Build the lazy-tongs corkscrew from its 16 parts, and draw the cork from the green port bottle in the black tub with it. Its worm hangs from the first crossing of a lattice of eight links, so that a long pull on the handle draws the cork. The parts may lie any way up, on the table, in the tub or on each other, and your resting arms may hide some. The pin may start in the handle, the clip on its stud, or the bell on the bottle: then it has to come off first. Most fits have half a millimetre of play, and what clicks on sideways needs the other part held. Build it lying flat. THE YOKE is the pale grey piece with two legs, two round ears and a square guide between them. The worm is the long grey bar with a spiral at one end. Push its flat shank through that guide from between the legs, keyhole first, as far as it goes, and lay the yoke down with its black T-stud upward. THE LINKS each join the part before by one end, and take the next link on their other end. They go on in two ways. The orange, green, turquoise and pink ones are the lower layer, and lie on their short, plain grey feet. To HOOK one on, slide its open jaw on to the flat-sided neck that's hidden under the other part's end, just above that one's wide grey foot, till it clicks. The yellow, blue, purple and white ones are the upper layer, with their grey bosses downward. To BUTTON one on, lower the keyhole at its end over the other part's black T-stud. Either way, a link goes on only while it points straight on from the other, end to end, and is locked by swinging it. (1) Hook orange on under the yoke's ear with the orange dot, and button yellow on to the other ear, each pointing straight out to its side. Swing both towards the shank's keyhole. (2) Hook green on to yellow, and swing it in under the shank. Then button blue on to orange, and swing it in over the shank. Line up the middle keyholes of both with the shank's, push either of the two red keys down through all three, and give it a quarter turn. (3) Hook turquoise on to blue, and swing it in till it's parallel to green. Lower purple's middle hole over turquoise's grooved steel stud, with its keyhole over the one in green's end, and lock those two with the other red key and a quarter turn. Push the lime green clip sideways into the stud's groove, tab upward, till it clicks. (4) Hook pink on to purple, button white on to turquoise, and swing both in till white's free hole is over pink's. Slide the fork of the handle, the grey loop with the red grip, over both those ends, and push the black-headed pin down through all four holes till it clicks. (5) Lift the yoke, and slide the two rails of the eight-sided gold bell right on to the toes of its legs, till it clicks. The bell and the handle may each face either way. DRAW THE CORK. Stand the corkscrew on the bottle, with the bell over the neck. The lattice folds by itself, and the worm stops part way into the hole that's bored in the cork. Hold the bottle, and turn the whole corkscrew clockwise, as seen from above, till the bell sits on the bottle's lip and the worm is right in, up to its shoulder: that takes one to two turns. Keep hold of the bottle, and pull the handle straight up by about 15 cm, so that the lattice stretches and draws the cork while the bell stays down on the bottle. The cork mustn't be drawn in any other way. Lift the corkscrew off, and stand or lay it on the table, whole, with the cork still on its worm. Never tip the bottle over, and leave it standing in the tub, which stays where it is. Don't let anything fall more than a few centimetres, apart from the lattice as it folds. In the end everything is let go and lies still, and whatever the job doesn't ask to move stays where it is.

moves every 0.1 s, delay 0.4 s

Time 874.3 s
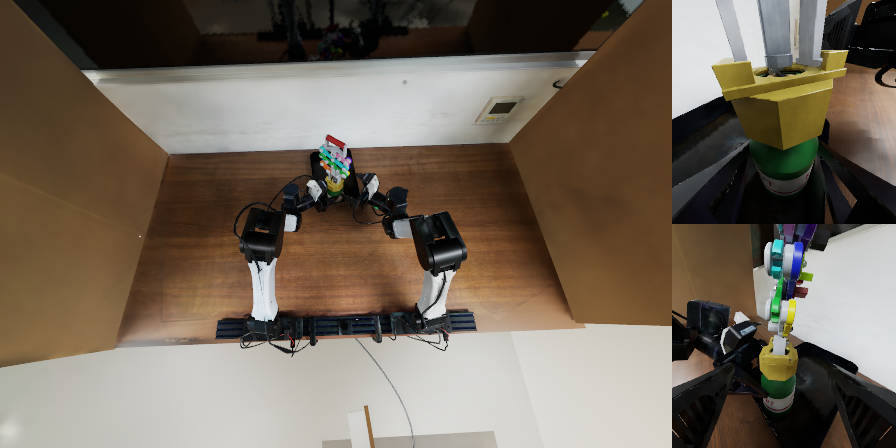C569 R509687361420502560560498580096 L495710369584518551552501414066

R504457500497499500500
R504450503
R503454504
R502462506
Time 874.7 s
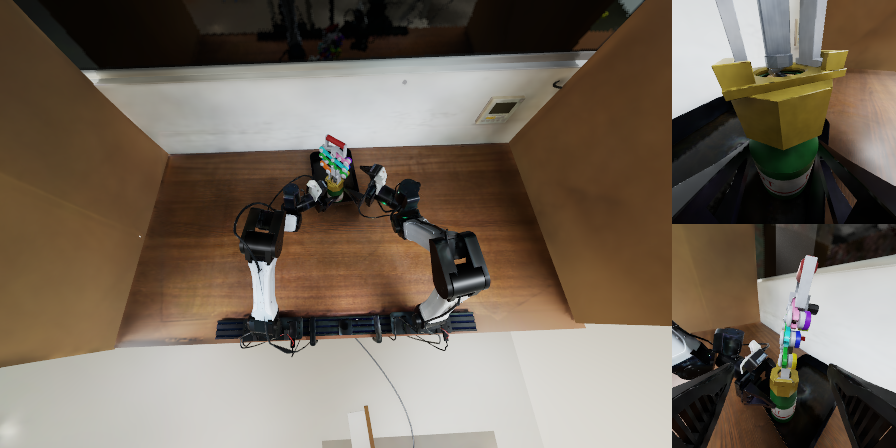C569 R511669357419502559559499581096 L495710369584518551552501414066

R502483507
R502499508
R502509508496499499500
R502510508496499499500
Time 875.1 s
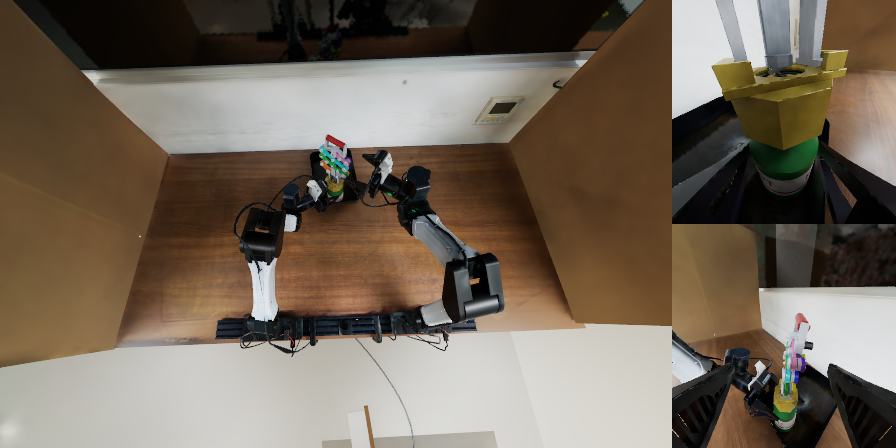C569 R512650355419502558558499581096 L495710369584518551552501414066

R502510508496499499500
R501510507497499499500
R500512506497500499500
R499512505497500499500
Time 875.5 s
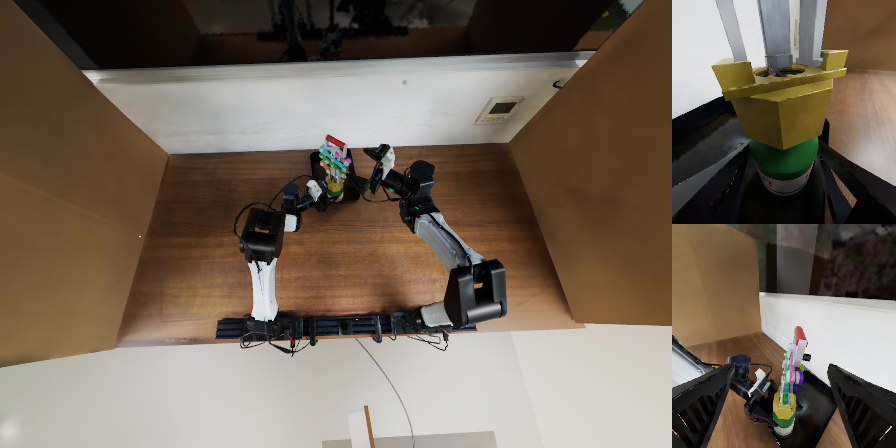C569 R512646355419501558558498581096 L495710369584518551552501414066

R500508503
R500503502
hold
hold
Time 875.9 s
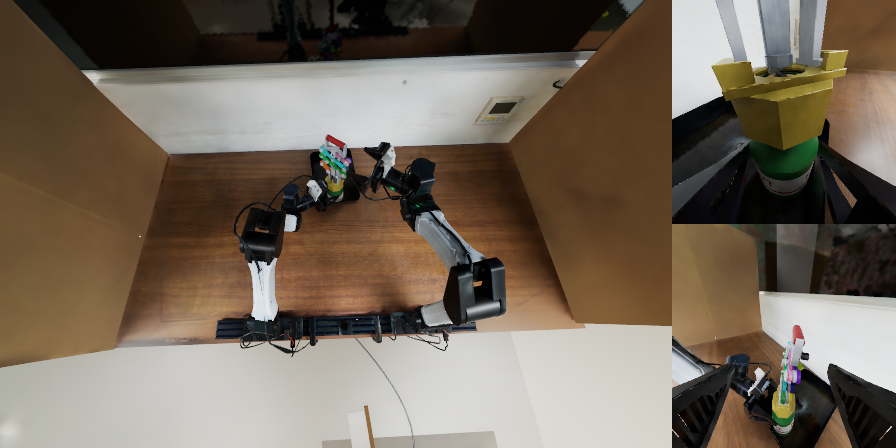C569 R512647357419502558558500582096 L495710369584518551552501414066

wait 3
R495500506497500502460
R491499511494499505460
R486499520489500508480
R484499525485500511500
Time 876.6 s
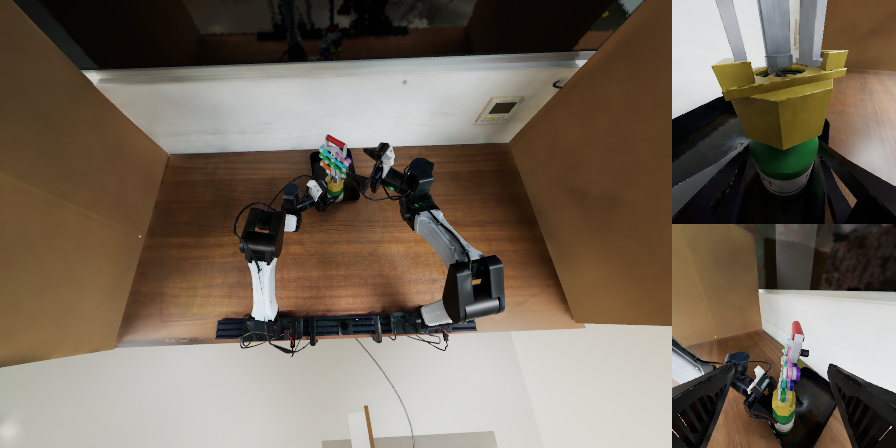C569 R512648357419503558558501581096 L495710369584518551552501414066

R478498526484500511500
R476499524485500511500
R477498521487501509500
R480499517491502506500
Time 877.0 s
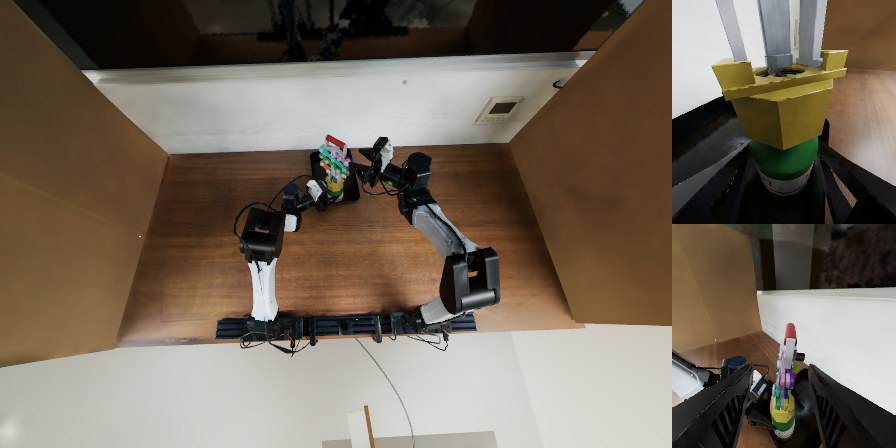C569 R511648363418503558558507581056 L495710369584518551552501414066

R482499513494502504500
R484500510497502503500
R486501508497502502500
R488501507498502502500
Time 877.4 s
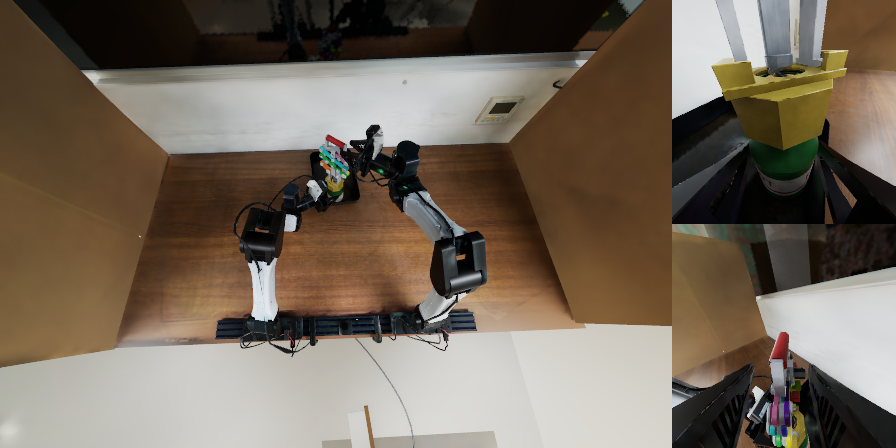C569 R504648371417503556555522580056 L495710369584518551552501414066

R490500505
R490500505
R489500505
R488500505
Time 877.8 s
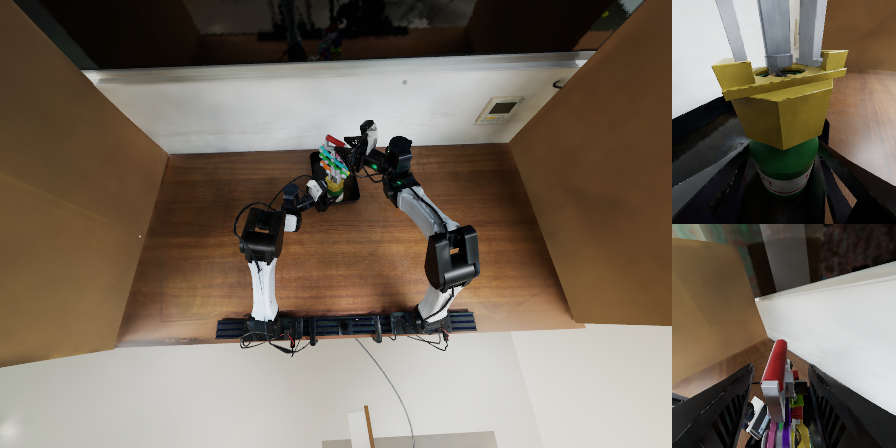C569 R500648374417503556555526579056 L495710369584518551552501414066

R490501503
R493502502
R495502501
R495502501
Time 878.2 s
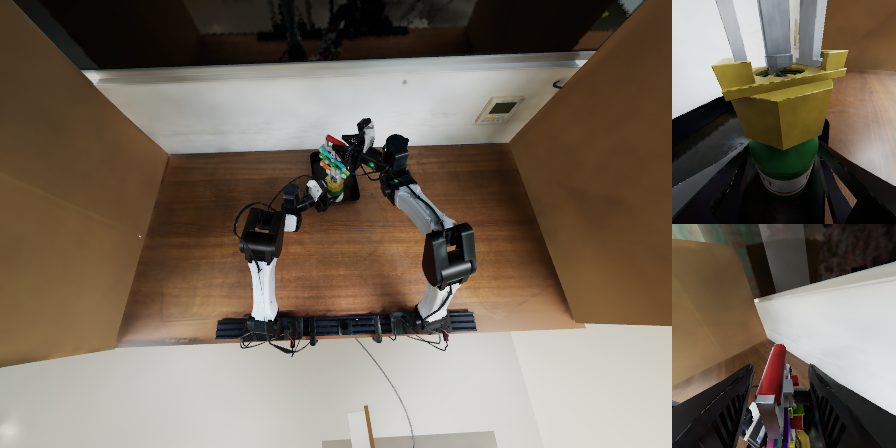C569 R498647376418502557555526579056 L495710369584518551552501414066

R495502501
R495502501
R496501500
R497500500
hold
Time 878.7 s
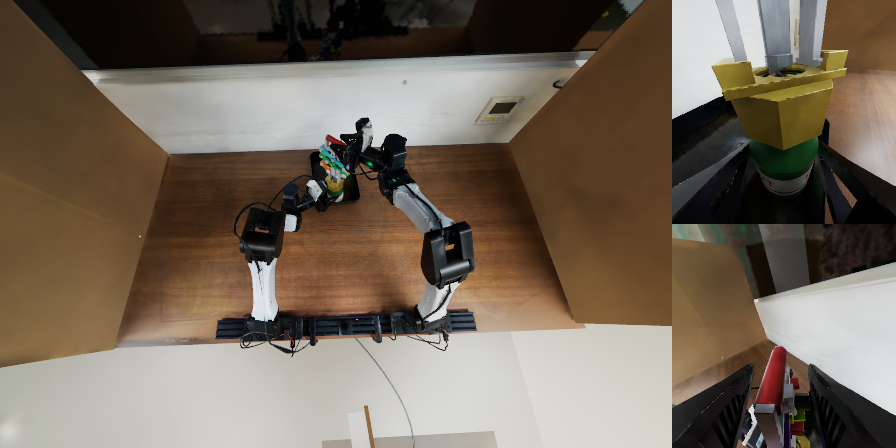C569 R497647376418502557555526579056 L495710369584518551552501414066

hold
hold
R500500500500500500460
R500500500500500500460
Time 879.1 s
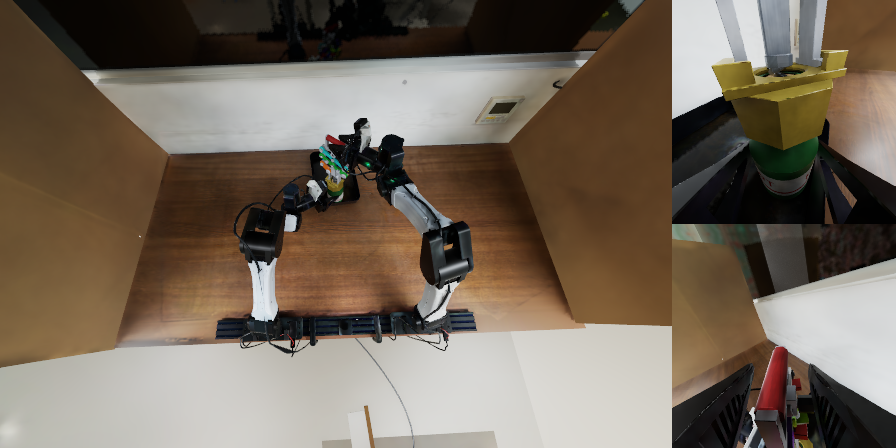C569 R496648376418503557556527578056 L495710369584518551552501414066

R500500500500500500466
R500500500500499500482
R500500500500499500483
R500500500500499500483
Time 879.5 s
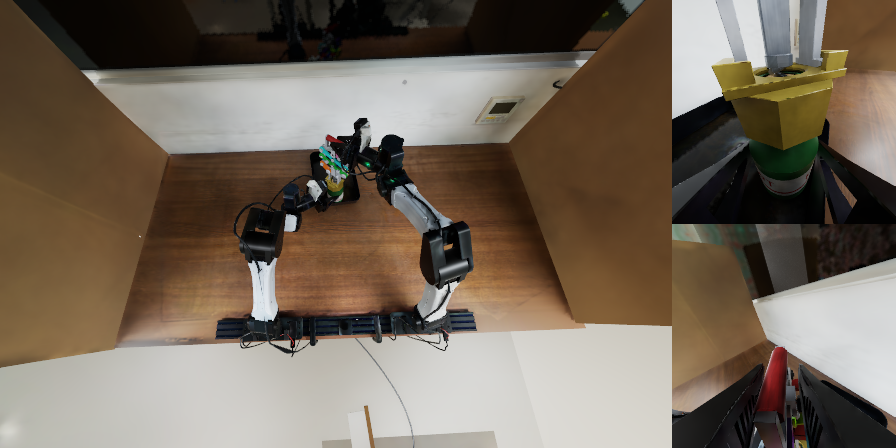C569 R496648377419503558556527578027 L495710369584518551552501414066

R500500499500499500483
hold
R499499496503501497490
R498498492507503494490
R496497487512507490490
R496496483515512487490
R499497482515518487490
R502498484514522488490
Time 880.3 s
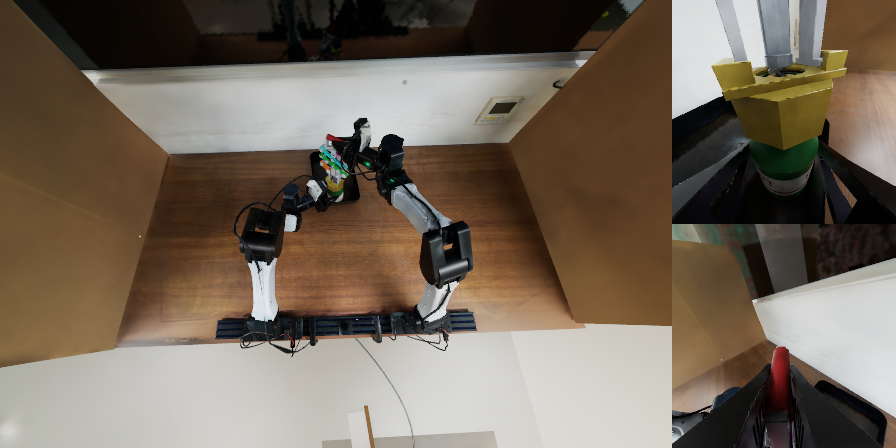C569 R496648377419503558557527578019 L495710369584518551552501414066

R505498489510525491490
R509499493506528493490
R512499497503530496490
R514499498502531498490
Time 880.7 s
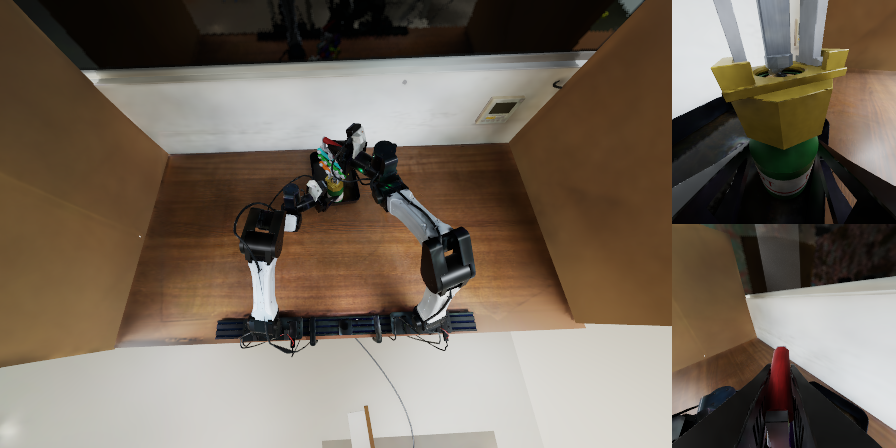C569 R493648373425504566566512574019 L495710369584518551552501414066

R515500498501531499490
R516500497501531499490
R516500496500531499490
R516501497500532500490
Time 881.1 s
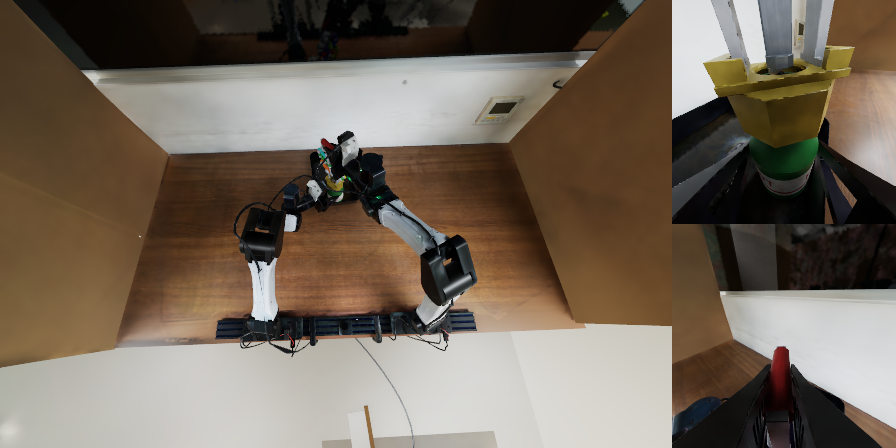C569 R491648372443504582582503557018 L495710369584518551552501414066

R516501499500532500490
R516500501500532500490
R516501501499532500490
R516501500499532501490
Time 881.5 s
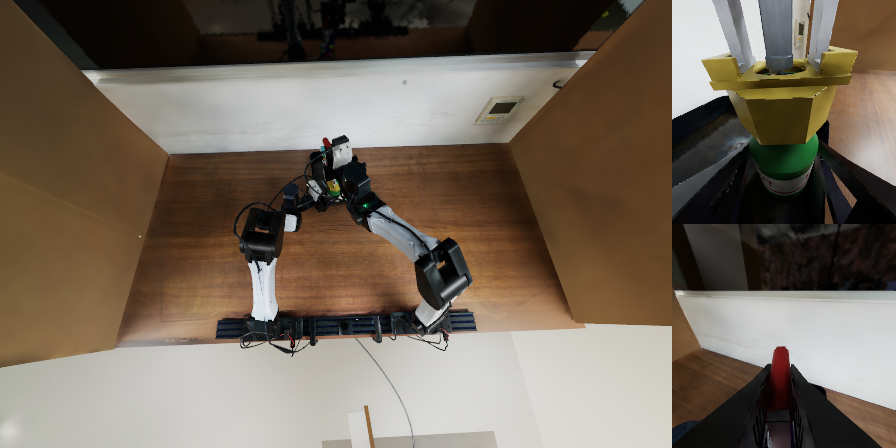C569 R492648371467504594595502533018 L495710369584518551552501414066

R515500499500532501490
R516500498500532502490
R515501496500532501490
R515500495500532502490
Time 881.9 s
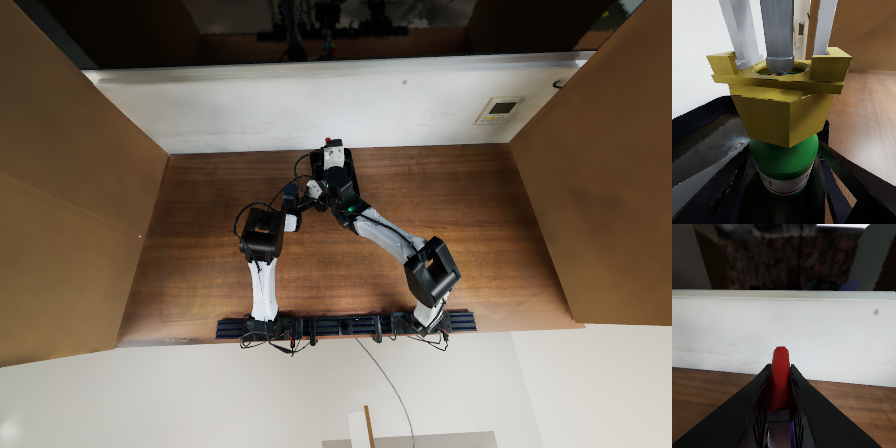C569 R493648372495504600600500505018 L495710369584518551552501414066

R514499494501529502490
R513499493502525502490
R512499493502518502490
R510498493501511501490
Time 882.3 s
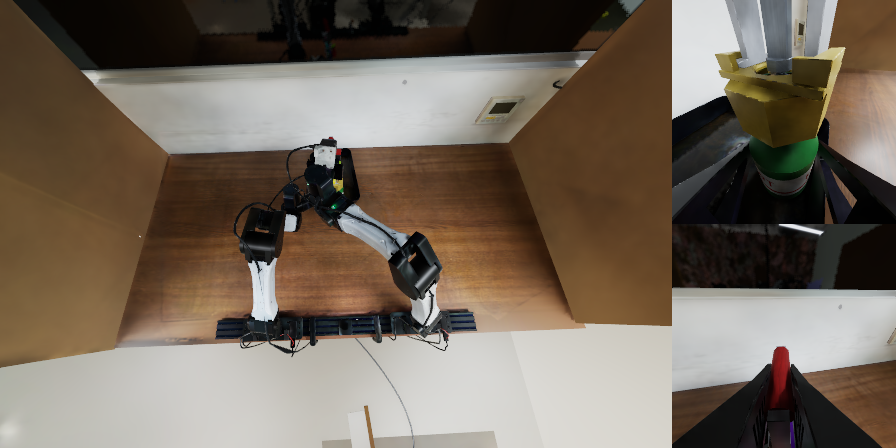C569 R493648373523505597597499477018 L495710369584518551552501414066

R508498494501507501490
R506498496501505501490
R504498496501504500540
R503498497500503500540
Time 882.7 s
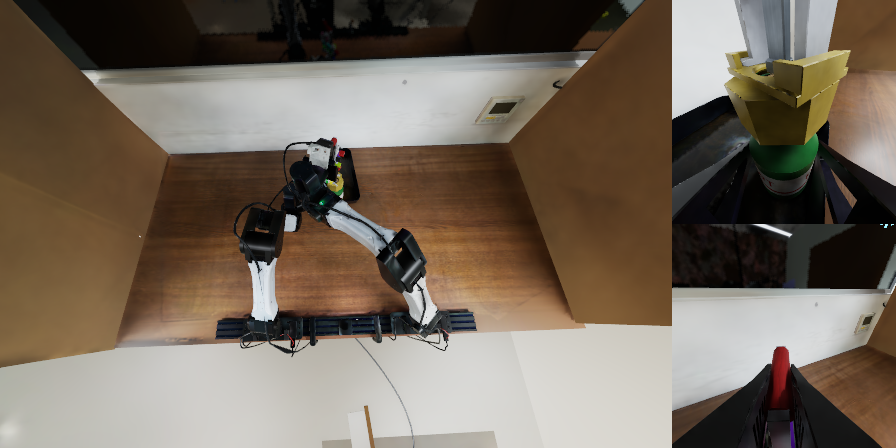C569 R495649373542504591591500458018 L495710369584518551552501414066

R502499498500502500531
hold
hold
hold
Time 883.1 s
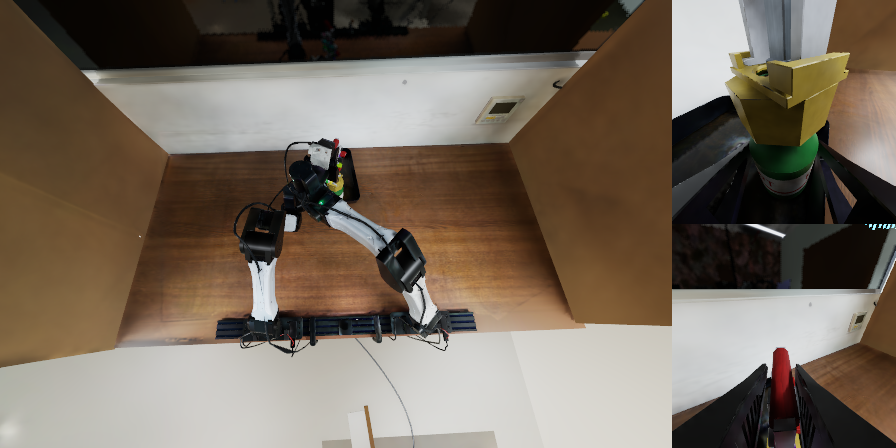C569 R497648372546504589589500454042 L495710369584518551552501414066

hold
hold
R494499487500498500537
R489498475500496500537
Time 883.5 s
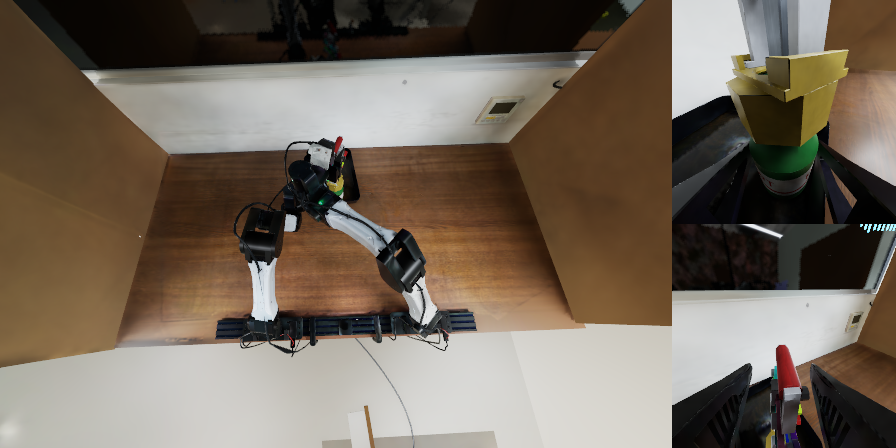C569 R497648371547504588588501453059 L495710369584518551552501414066

R485497463500495500517
R493492469500496501500
R503483481502499503500
R511482492502501503500
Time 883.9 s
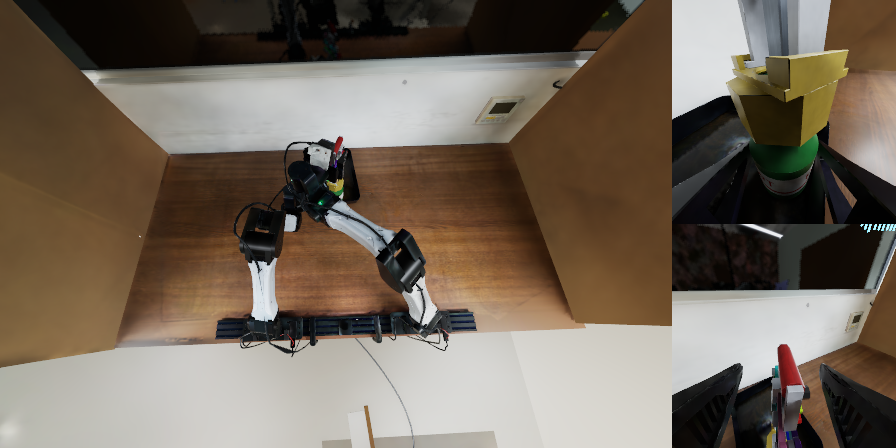C569 R496649370547504588588500453087 L495710369584518551552501414066

R513488496
R512490497
R512490497
R509491497
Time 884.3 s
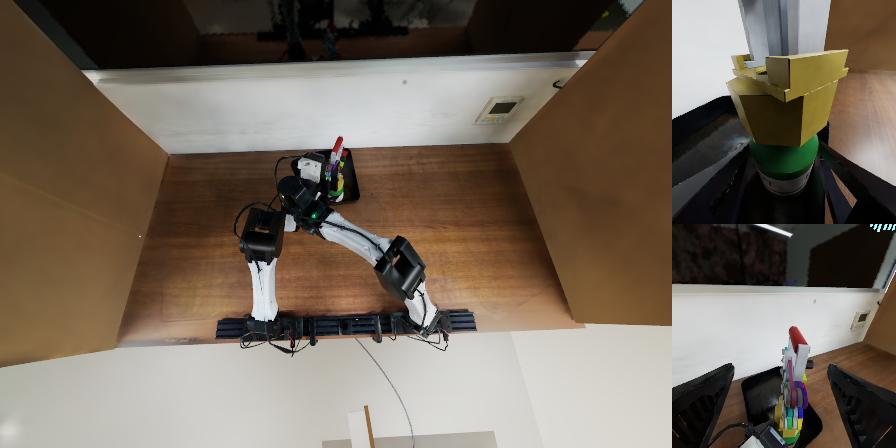C569 R489650362542504591591499458096 L495710369584518551552501414066

R507494498
R504499500
R502503501
R501503501
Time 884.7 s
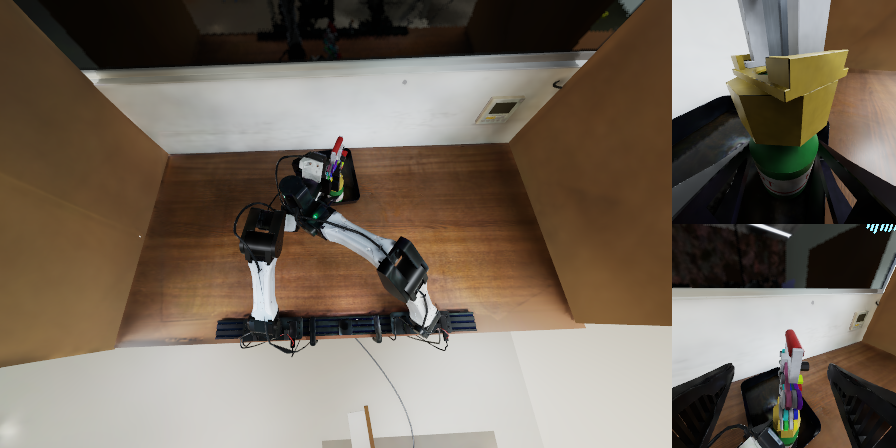C569 R490648361542504591591500458096 L495710369584518551552501414066

R500502501
hold
hold
R500500498501495500500
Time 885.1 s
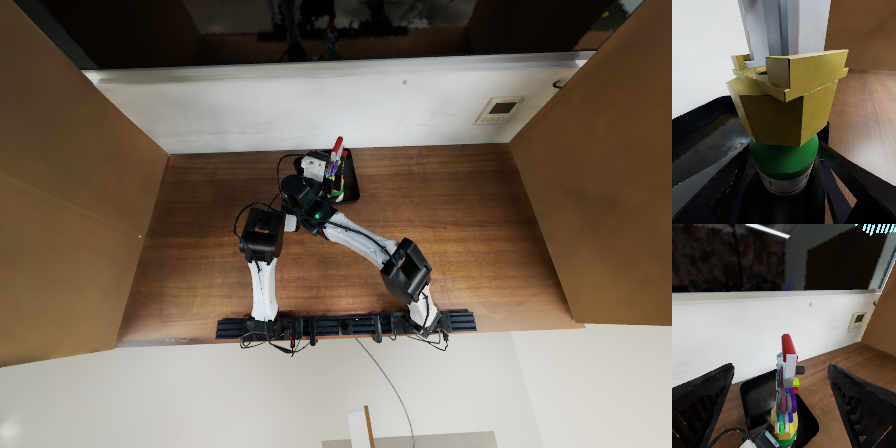C569 R492647361542504591591501458096 L495710369584518551552501414066

R501500496501491500500
R502497494500484499500
R501492493501478499500
R500490493501474499500
R497491493501471498500
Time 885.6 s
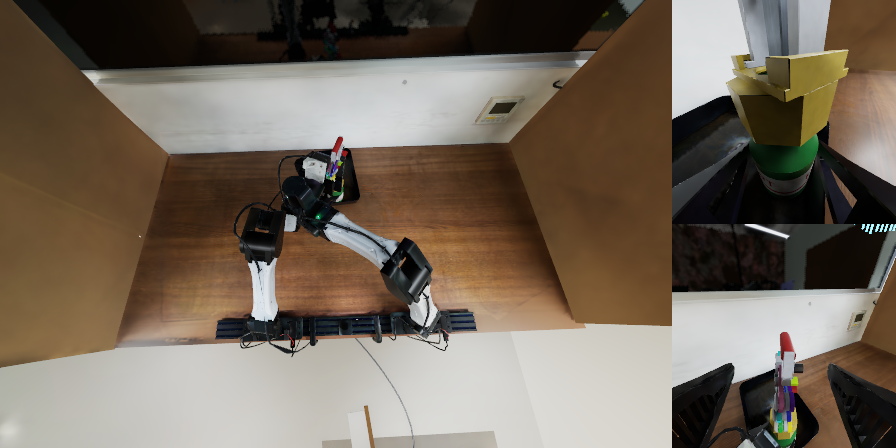C569 R493648360542504591591502458096 L495710369584518551552501414066

R495495494501470497500
R493497494501469497500
R493499494501469497500
R493498493502468498500
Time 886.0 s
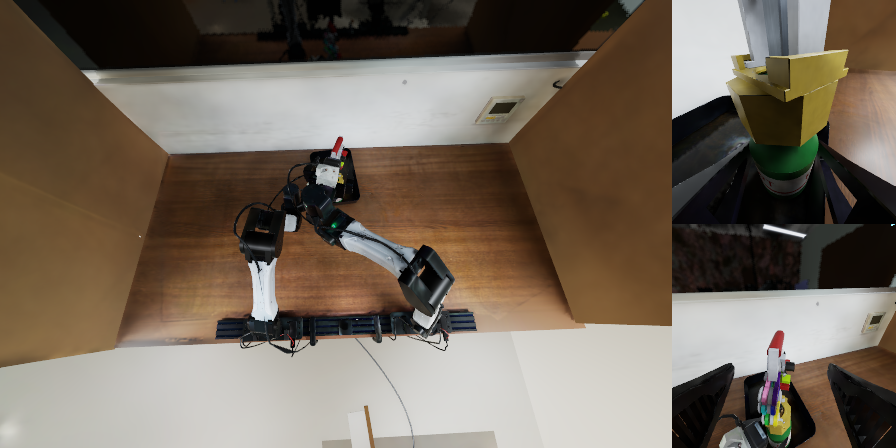C569 R497647357526504596596503474096 L495710369584518551552501414066

R494498493502468498500
R494498492503468498500
R494498492503467498500
R495499492503467497500
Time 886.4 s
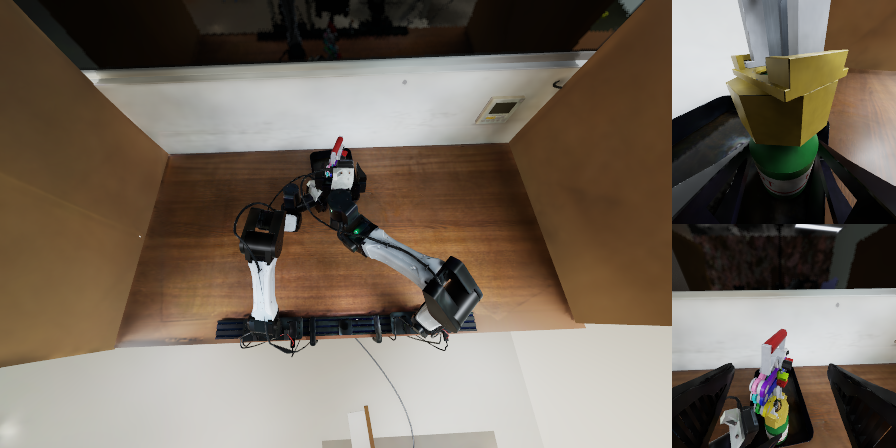C569 R502647355502504600600502498096 L495710369584518551552501414066

R494498493503466497500
R493498493503466497500
R492499494503465498500
R492500495503465498500
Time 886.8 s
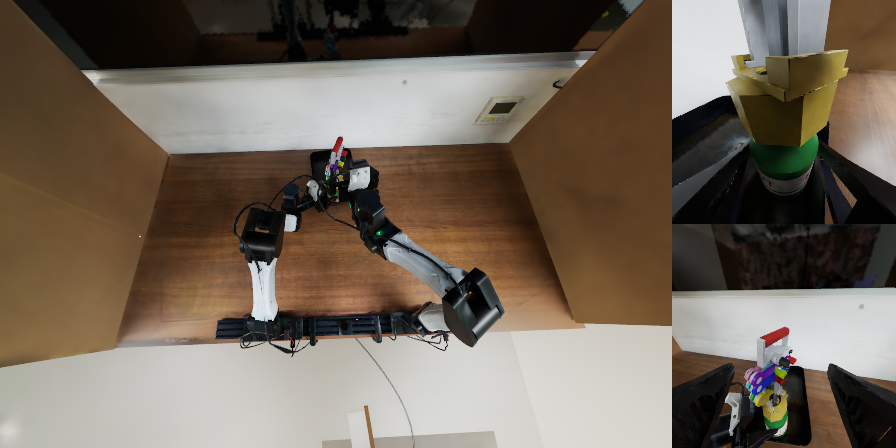C569 R507648354477504597597503522096 L495710369584518551552501414066

R492501496503465497500
R490502498503464497500
R489503502503464497500
R489499503504466498500
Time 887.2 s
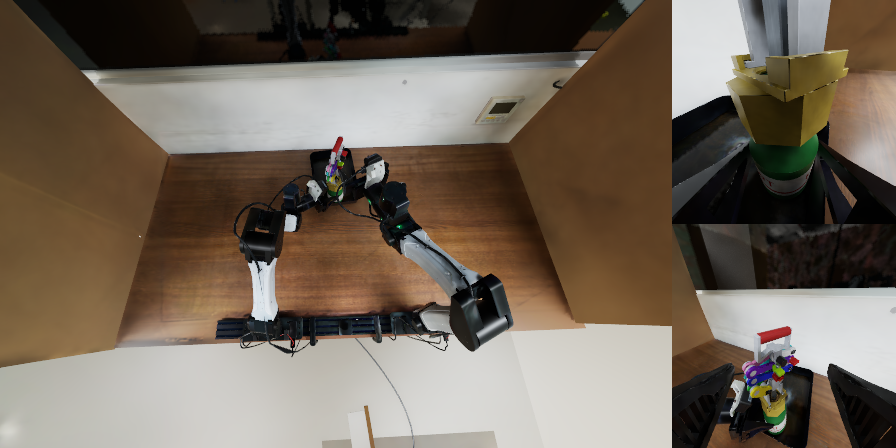C569 R512648356454504589589503546096 L495710369584518551552501414066

R487495499505473498500
R488495498505475499500
R490495500505478499500
R494498504504480498500
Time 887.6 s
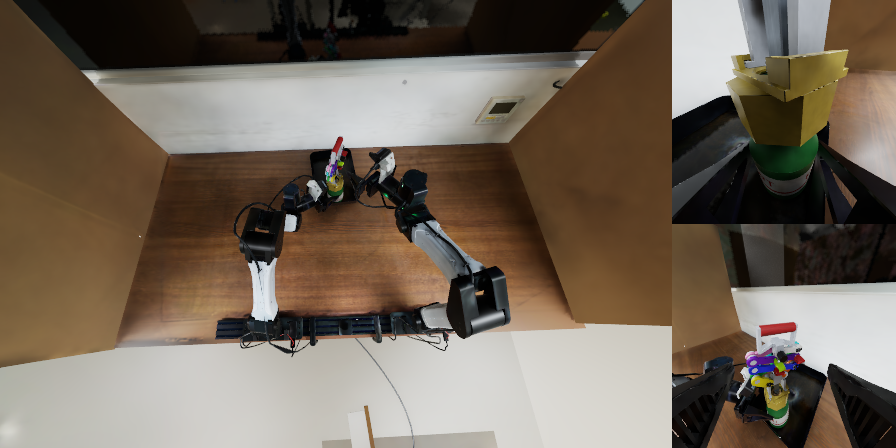C569 R515650358432505573573504568096 L495710369584518551552501414066

R495499504504482498500
R495499504504482498500
R496500504504482499500
R496501504503484499500
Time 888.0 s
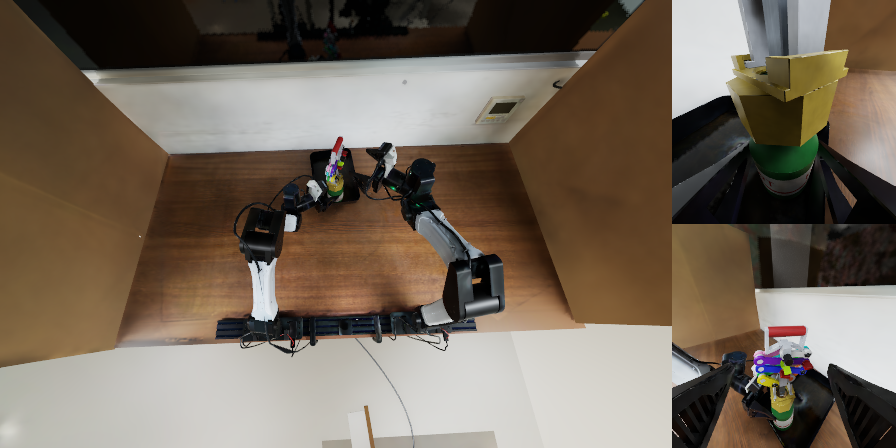C569 R514650359419504558559503581096 L495710369584518551552501414066

R495501501503488499500
R494500500503491499500
R495499500504494499500
R496500502503495499500
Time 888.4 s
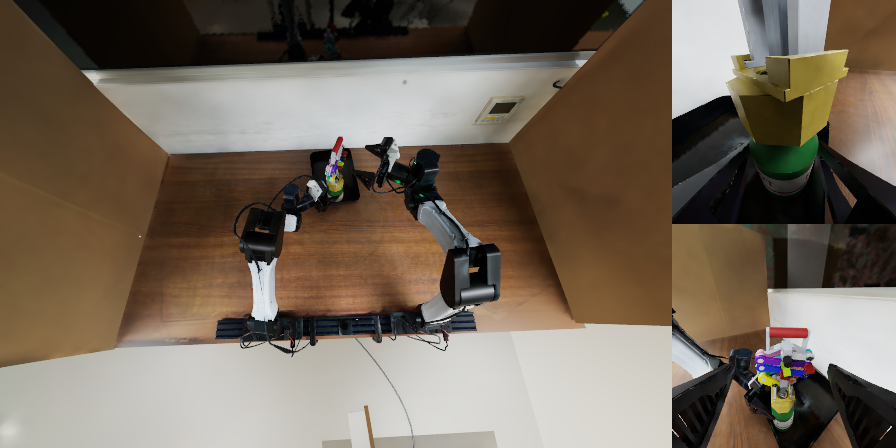C569 R515649361412504547548503588096 L495710369584518551552501414066

R496501503503496499500
R497501503502497499500
R498501502
hold
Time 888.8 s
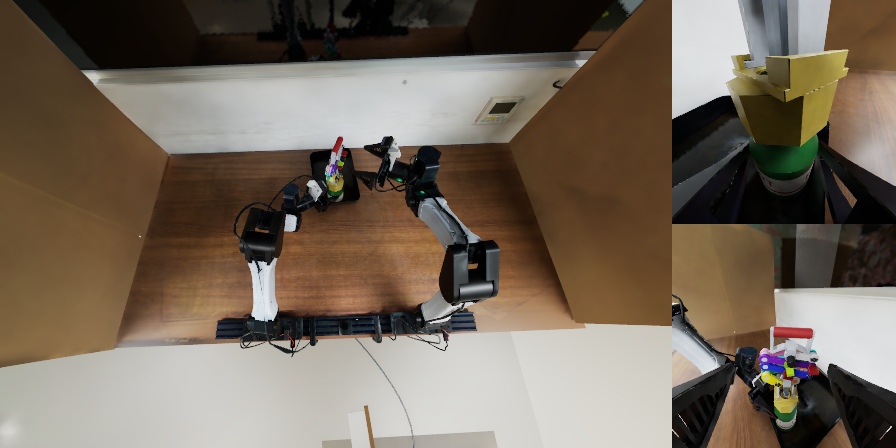C569 R515649360409503542542502591096 L495710369584518551552501414066

hold
hold
hold
hold
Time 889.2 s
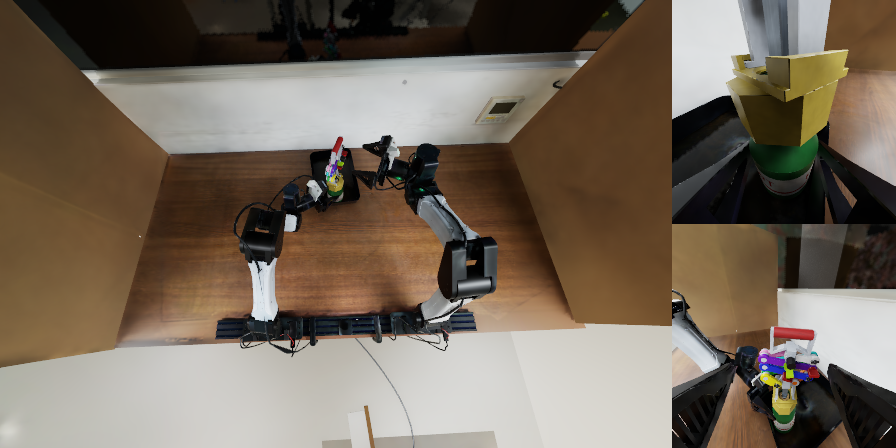C569 R514649361408503540540500592096 L495710369584518551552501414066

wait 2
R491499507500499501500
R482498514500498501500
R475498521500498502500
R469498519499497502500
R471498517498498502500
R481498513
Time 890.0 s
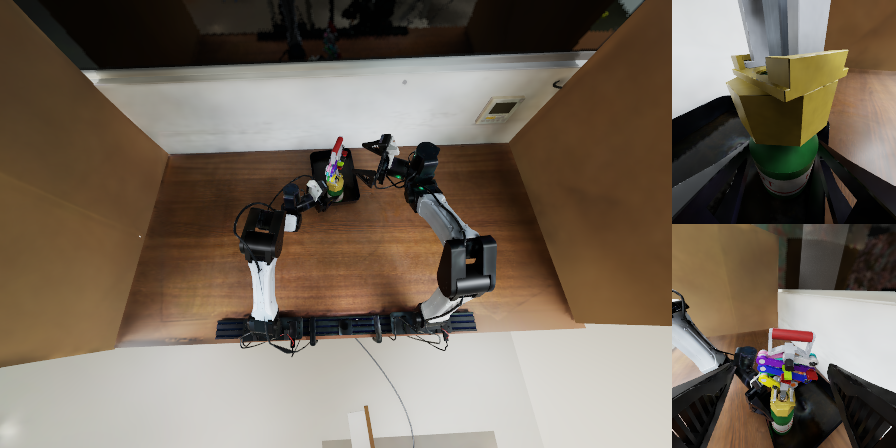C569 R514649363408503539539499592096 L495710369584518551552501414066

R484498510
R485499508498502501500
R484500508498502501500
R485501507497502501500
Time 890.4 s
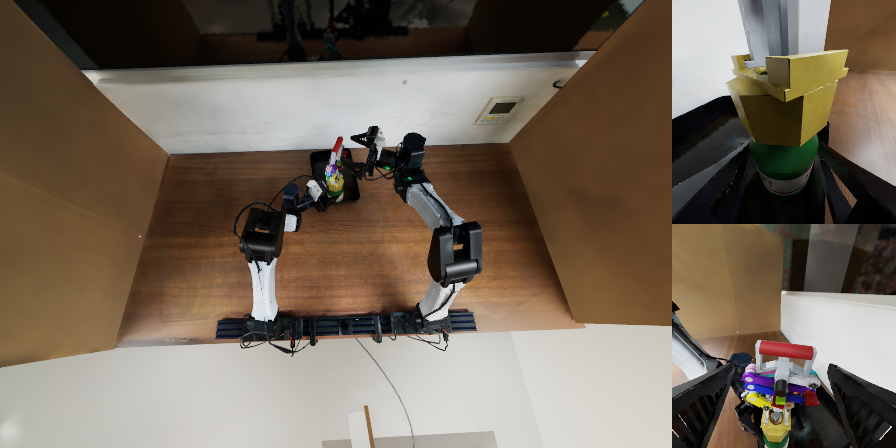C569 R505649368406502534534498594096 L495710369584518551552501414066

R487502506497502501500
R490501505497502501500
R490501505498502501500
R490501505498502501500
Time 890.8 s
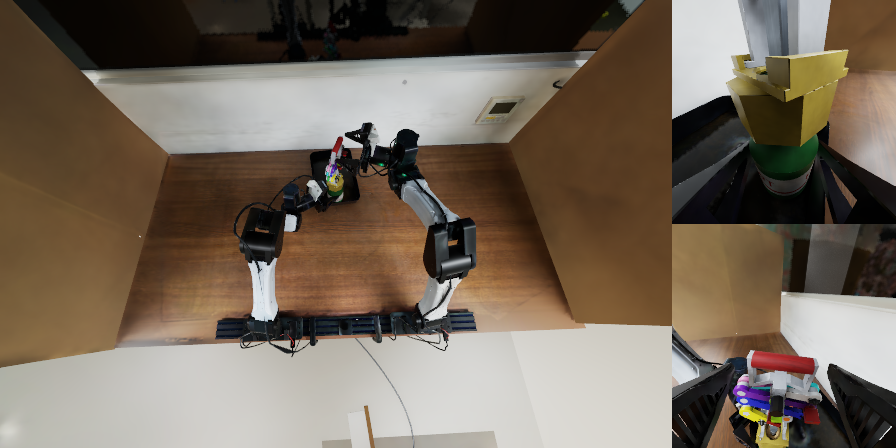C569 R501648371406501534534498594096 L495710369584518551552501414066

R489501505497502501500
R491501504497502501500
R493501503497502501500
R496500502498502501500
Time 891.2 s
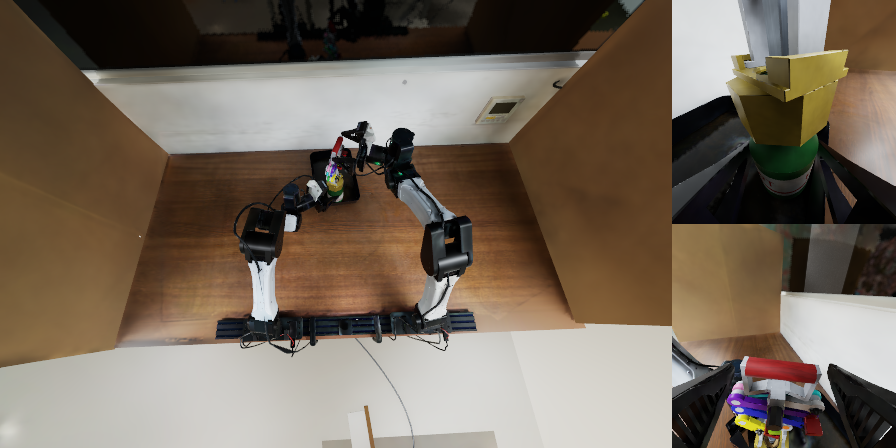C569 R498648372406501534534498594096 L495710369584518551552501414066

R496501502498502501500
R496501502497502501500
R496501502497502501500
R497501501
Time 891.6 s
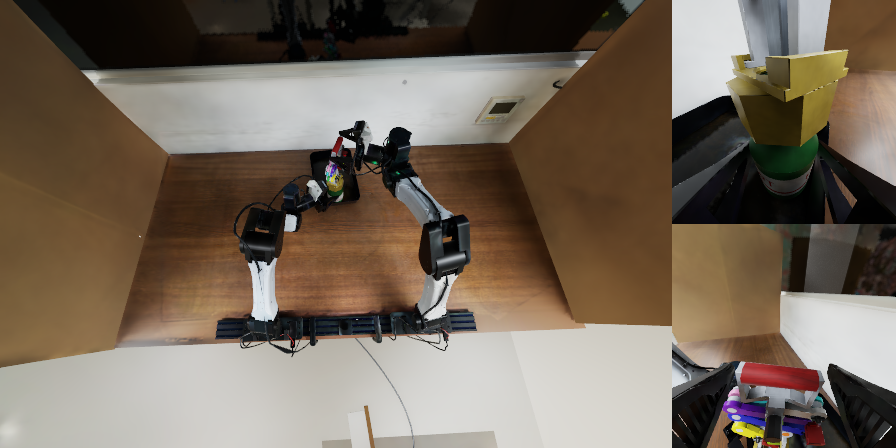C569 R497648373406501534534498594096 L495710369584518551552501414066

R498501501
hold
R500501500500500500460
R500501500500500500460
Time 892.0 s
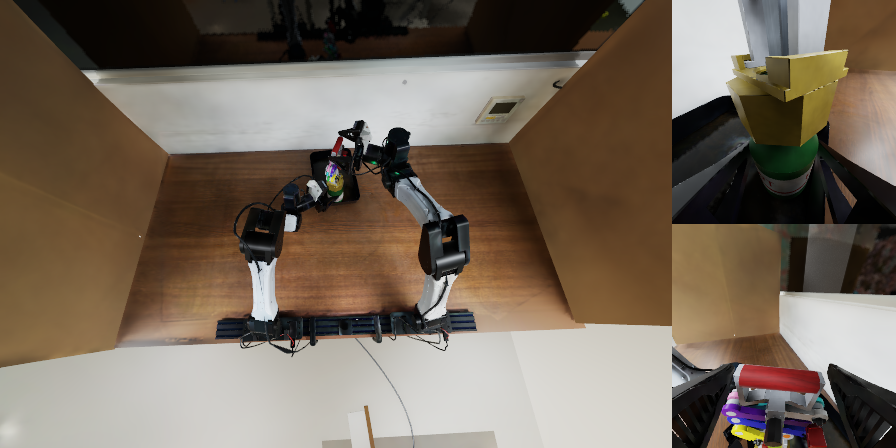C569 R496648373406501535535499594096 L495710369584518551552501414066

R500501500500499500460
R500501500501499499460
R500501500500499499460
hold
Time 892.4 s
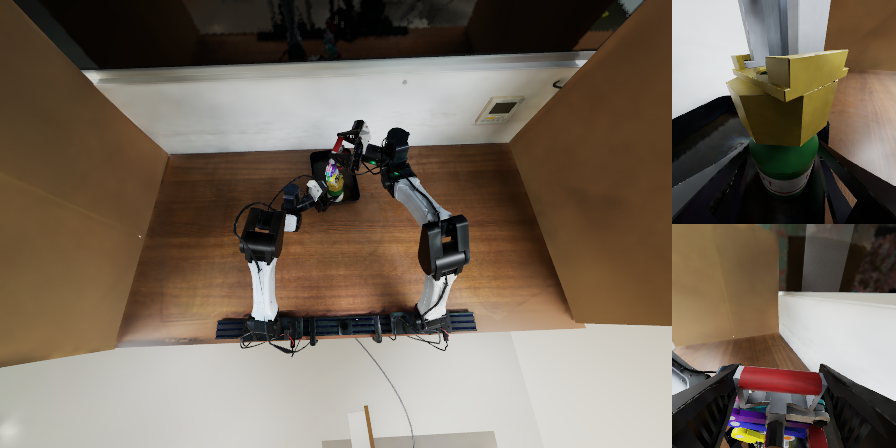C569 R496648373407501536536501593078 L495710369584518551552501414066

hold
hold
R498499496500504498490
R496498492499508496490
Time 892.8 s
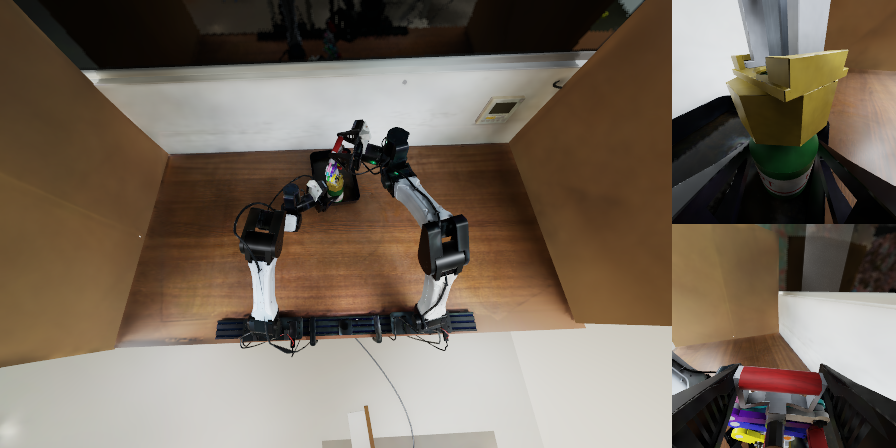C569 R496648373407501536536501593078 L495710369584518551552501414066

R495498490498515496490
R495499488499520496490
R498499489498523497490
R501500492498525498490
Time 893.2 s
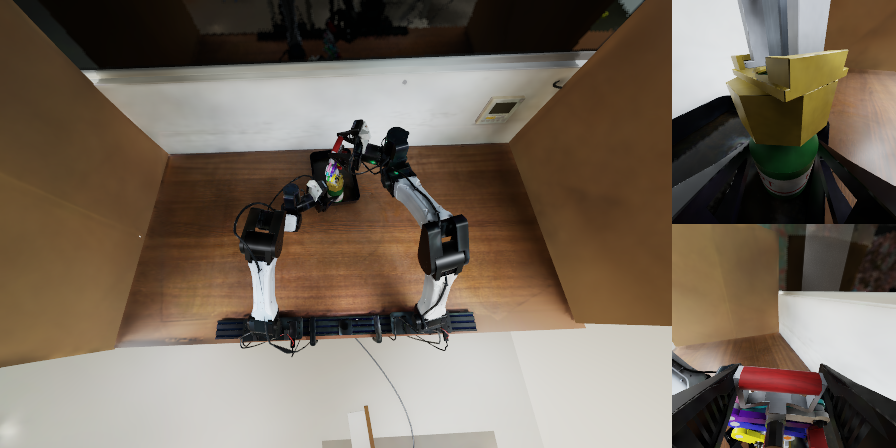C569 R495649373407502537537501593078 L495710369584518551552501414066

R504501495497526500490
R506502497497527501490
R507502498497527502490
R507502498497527503490
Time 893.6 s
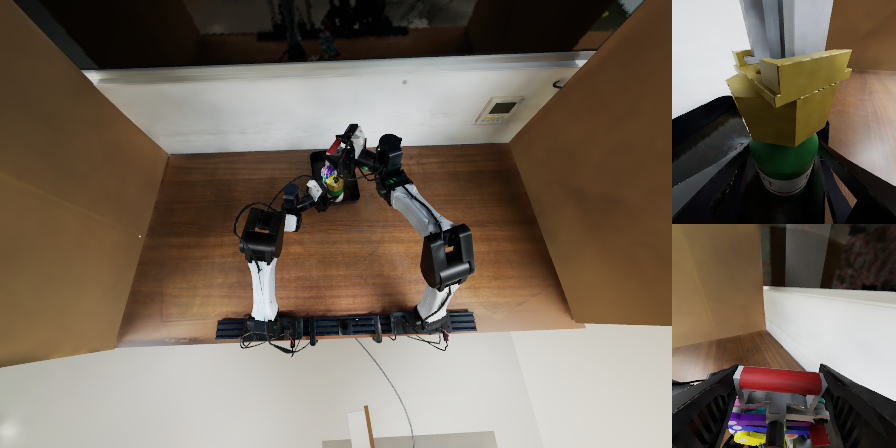C569 R493648371416506554554499584078 L495710369584518551552501414066

R508502497496528503490
R508502496496528504490
R509502495496528504490
R509502494497527505490
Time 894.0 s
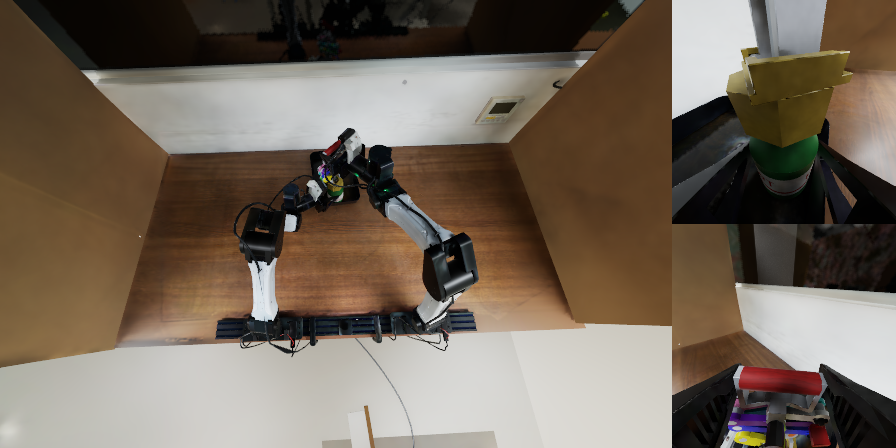C569 R493648372432507573573497568078 L495710369584518551552501414066

R509503493497527505490
R509503492497527505490
R508503493497527505490
R507503495498527506490
